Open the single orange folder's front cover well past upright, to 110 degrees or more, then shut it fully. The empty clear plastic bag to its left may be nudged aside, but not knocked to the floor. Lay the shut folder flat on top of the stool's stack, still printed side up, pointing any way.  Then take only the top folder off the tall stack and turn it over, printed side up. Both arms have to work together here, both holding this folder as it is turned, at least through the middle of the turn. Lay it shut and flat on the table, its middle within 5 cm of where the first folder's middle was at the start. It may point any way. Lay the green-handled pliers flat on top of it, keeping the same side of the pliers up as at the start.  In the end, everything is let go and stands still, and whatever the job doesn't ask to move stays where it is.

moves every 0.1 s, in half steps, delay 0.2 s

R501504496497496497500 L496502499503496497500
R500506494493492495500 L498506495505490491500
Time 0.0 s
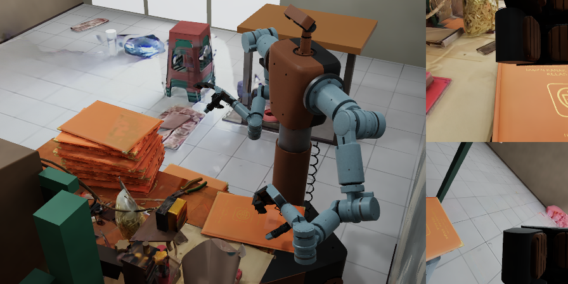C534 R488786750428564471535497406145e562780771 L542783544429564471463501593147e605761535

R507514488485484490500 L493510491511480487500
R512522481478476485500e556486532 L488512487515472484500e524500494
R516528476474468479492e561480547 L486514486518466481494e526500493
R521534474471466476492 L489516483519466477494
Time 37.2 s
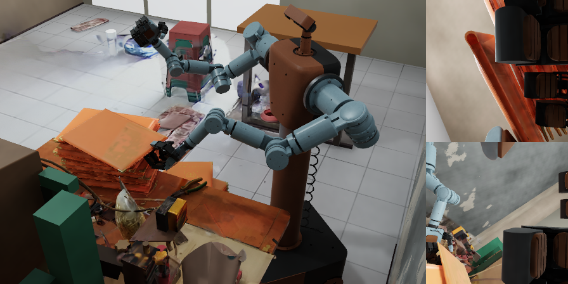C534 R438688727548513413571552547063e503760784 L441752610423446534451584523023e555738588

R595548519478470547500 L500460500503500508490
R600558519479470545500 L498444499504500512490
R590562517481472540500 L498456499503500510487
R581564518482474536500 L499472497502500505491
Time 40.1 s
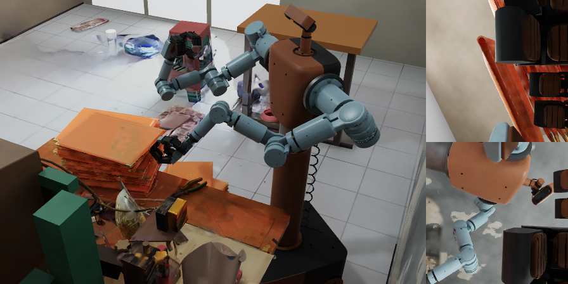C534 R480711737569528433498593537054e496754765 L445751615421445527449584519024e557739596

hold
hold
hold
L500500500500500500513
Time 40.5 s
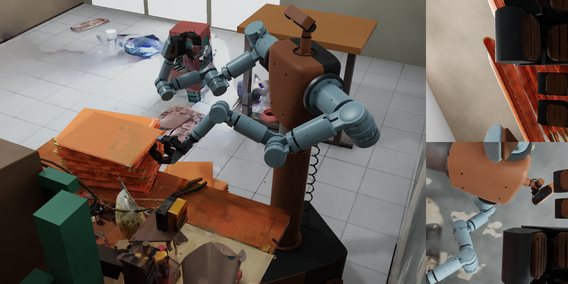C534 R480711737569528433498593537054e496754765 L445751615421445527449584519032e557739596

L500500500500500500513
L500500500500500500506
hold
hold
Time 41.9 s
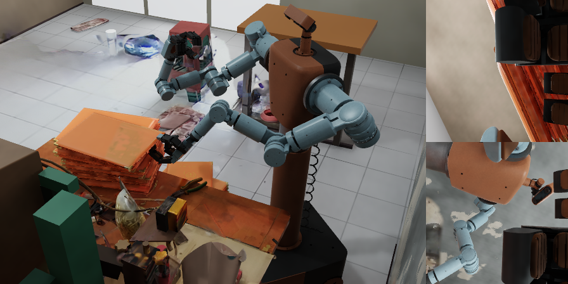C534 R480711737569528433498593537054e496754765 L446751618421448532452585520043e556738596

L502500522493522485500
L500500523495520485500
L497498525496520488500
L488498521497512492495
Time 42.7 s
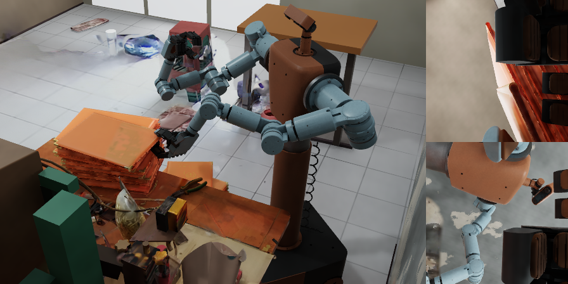C534 R480711737569528433498593537054e496754765 L444752627424464555472593523040e552725597

L497498501500500500461
L500500500500500500488
L500500500500500500488e501506509
L500500500500500500488
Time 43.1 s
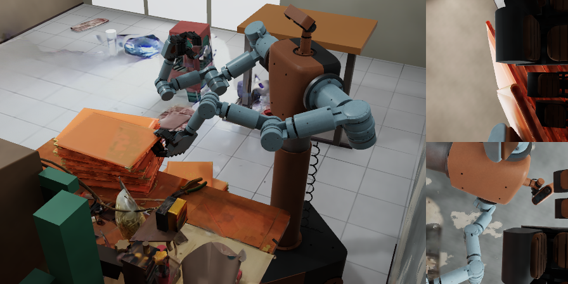C534 R480711737569528433498593537054e496754765 L443752627425464555473593523021e552723598

hold
hold
hold
hold
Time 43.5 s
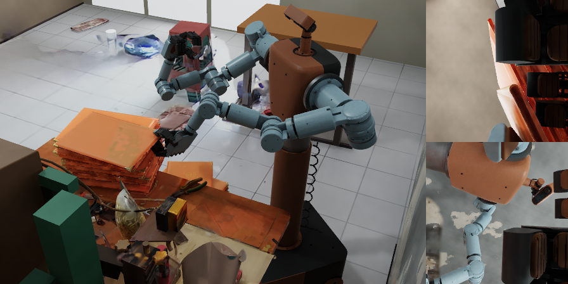C534 R480711737569528433498593537054e496754765 L443751627424463554472593524021e552723599

L506500502
L511500504
L521500508500498500490
L530500511500496500490
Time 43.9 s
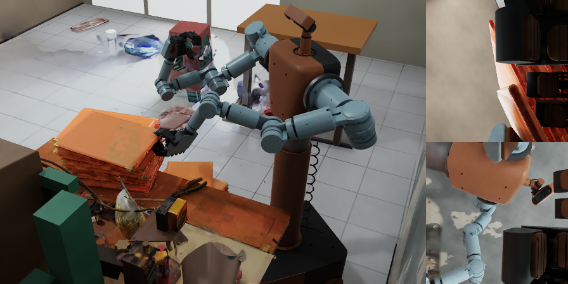C534 R480711737569528433498593537054e496754765 L443751628425463554472593524021e552725599

L535500515500496500490
L537502516500496500490
L535502515498496499490
L535500515
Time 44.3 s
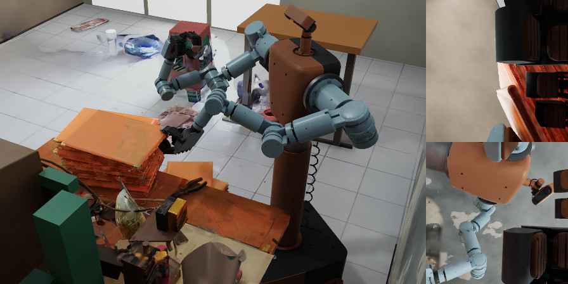C534 R480711737569528433498593537054e496754765 L450750631423463552471593523021e554731599

L524498511500498500490
L514500508
L507500503500498500508
hold
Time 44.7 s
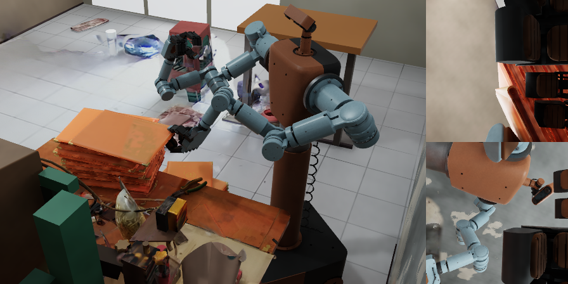C534 R480711737569528433498593537054e496754765 L456751633422464551471593522021e556735600

hold
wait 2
L501500498500500500514
L503500497500500500512
L510500495500500500518
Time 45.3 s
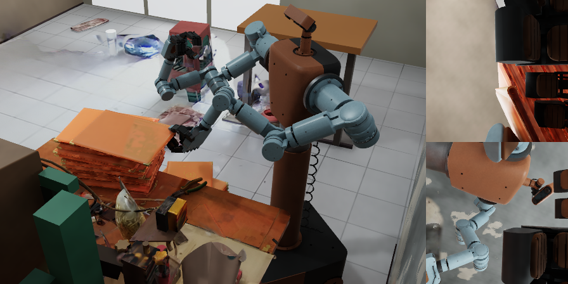C534 R480711737569528433498593537054e496754765 L456751633421464550471593522021e556736600

L514500492500500500512
L525500484502500501523
L534500479502500501519
L518502451503504503512e508532439
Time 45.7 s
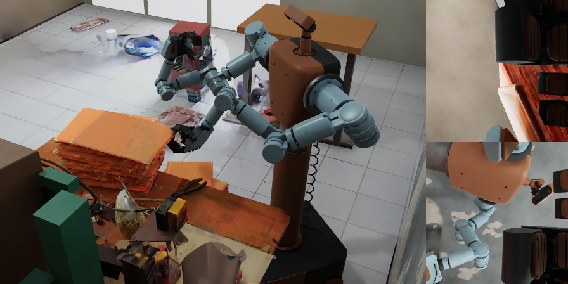C534 R480711737569528433498593537054e496754765 L459750632422464550471593522038e557738598

L502502428505508508505e510532418
L490504408507508509500
L484504406507508509500
L475502407507506509500
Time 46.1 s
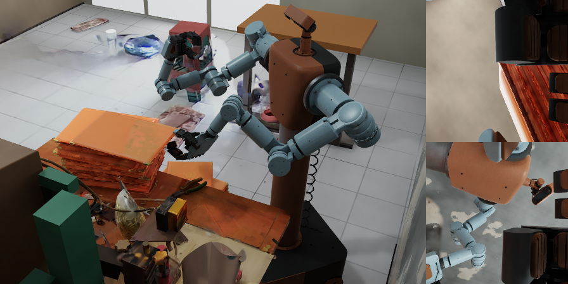C534 R480711737569528433498593537054e496754765 L462751622426459553469591527054e559745586

L471504412508506507500
L468504415508506507500
L465502418506504507500
L467502428506502507500
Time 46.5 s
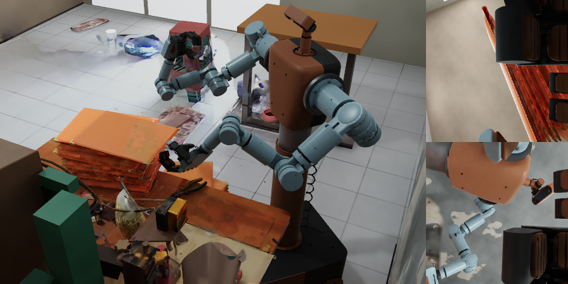C534 R480711737569528433498593537054e496754765 L457751604433451555465587534054e562748573

L470500439506502507500
L480500458
L486500474
L493500489
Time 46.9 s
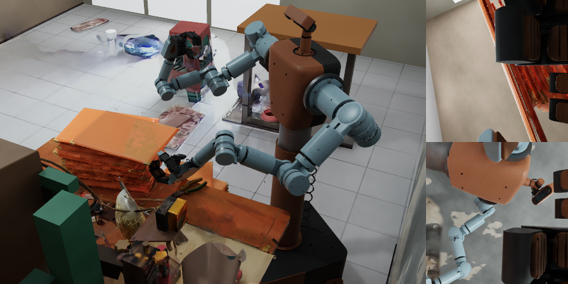C534 R480711737569528433498593537054e496754765 L450751590436446555462584539054e562748567

hold
hold
hold
L492500510500502500500
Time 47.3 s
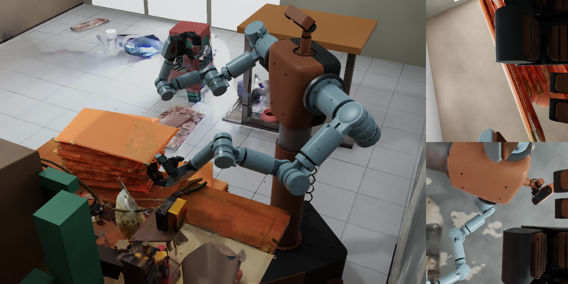C534 R480711737569528433498593537054e496754765 L449752588436446555462584539054e562746566

L482502519
L465502530500502500494
L452502535500502500494
L460498532502502501493
L472496524
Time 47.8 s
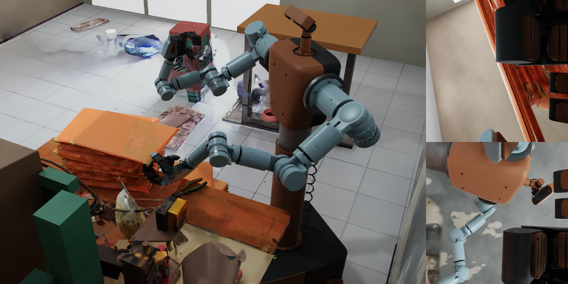C534 R480711737569528433498593537054e496754765 L443752592437446556462584539052e559743570

L483498511
L491498507
L495500502500500500460
L497500501500500500460
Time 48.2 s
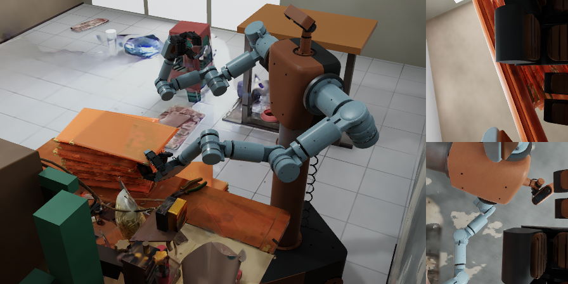C534 R480711737569528433498593537054e496754765 L438752596437446555462584540044e555737574

L500498500500500500483
L500498500500500500483
L500500500500500500483
hold
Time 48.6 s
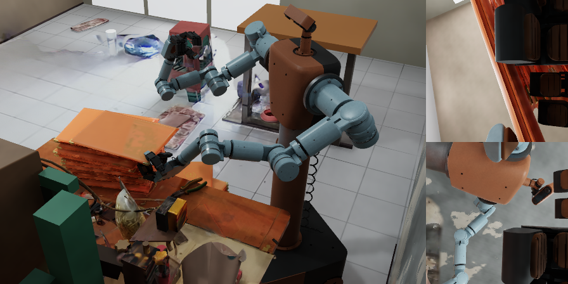C534 R480711737569528433498593537054e496754765 L438752596437446556463584539026e555736575

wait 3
L500490500501500503490
L500478500
L500460500506500507490
L500444500509500510490
L500458500506500507490
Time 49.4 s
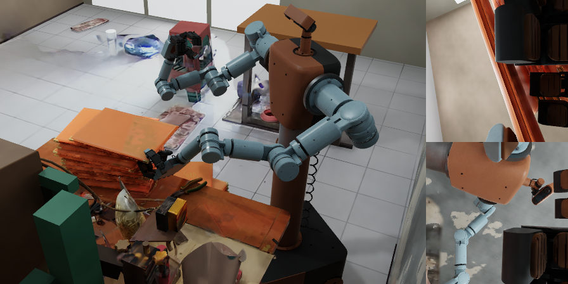C534 R480711737569528433498593537054e496754765 L438749597438444555462583541026e555736575

L500472500502500505490
L500488500e498504510
Le498504510
hold
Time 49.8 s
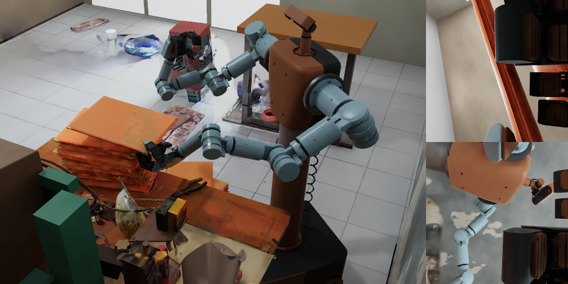C534 R480711737569528433498593537054e496754765 L438741596441439553457579544027e555736574

hold
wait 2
L504498501
L505494504500502500490
L513490511500508500490
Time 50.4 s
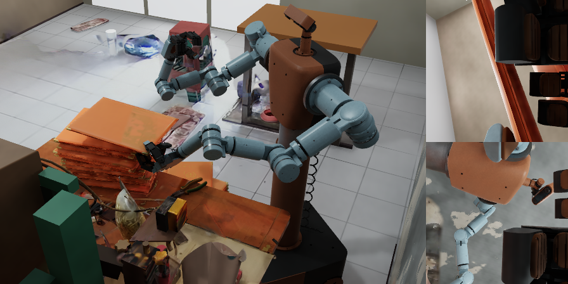C534 R480711737569528433498593537054e496754765 L438741596441439553457579544027e555737575

L520486516501510498490
L527480519501512498490
L531474525500516500490
L540470530500520500490
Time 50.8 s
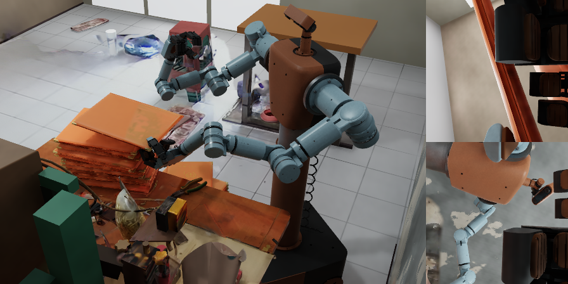C534 R480711737569528433498593537054e496754765 L441738600444439556461579547027e555737574

L547464535498522499490
L552460539498524499490
L555458542501526498490
L557458543501526498490
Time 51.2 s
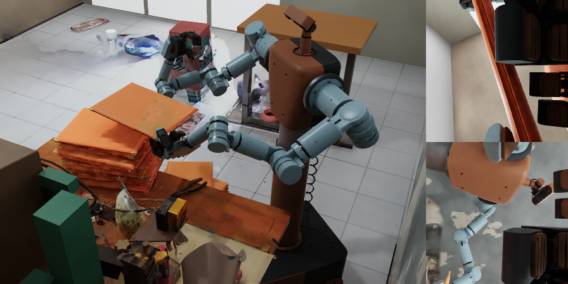C534 R480711737569528433498593537054e496754765 L451731607453440565469580552027e556737572

L555458542500526500490
L555460542498526499490
L555462542498526499490e491484512
L557464543500528500490e490486515
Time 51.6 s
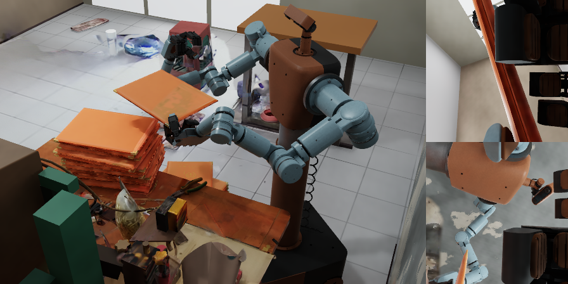C534 R480711737569528433498593537054e496754765 L463723617467441573482580557027e555734570

L556466545501526498490
L554470544501526498490
L556470545501528498490
L556472545501526498490
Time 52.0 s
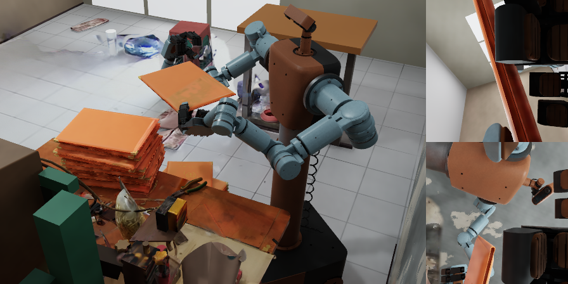C534 R480711737569528433498593537054e496754765 L475716625481442579494581559027e553731572

L556472545498526499490
L553476541498526499490
L549478540501524498490
L541482533501520498490e492486527
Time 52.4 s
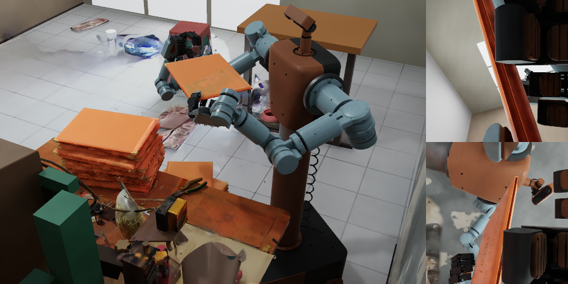C534 R480711737569528433498593537054e496754765 L488710635497442581507581558027e552726574

L536482529500518500490e494488528
L529484524500514500490
L523490519500510500490
L515494512500506500490
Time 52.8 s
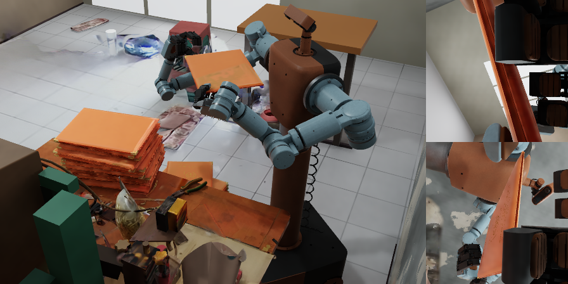C534 R480711737569528433498593537054e496754765 L496707641509442581516581556027e550723578

L510496508500504500490
L503498503
hold
hold
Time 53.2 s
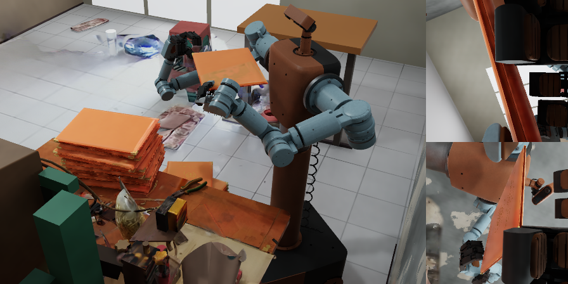C534 R480711737569528433498593537054e496754765 L499705644512442581519581555027e550722579

hold
R499496491
R497492480
R497484456498498499500
R499478435
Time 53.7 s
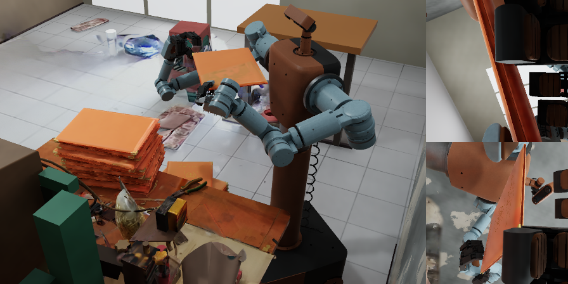C534 R479711735569528433498593537054e495754764 L499705644512442581519581555027e550722580

R502476428498496499500
R505476429
R514482435
R523490440497498501500
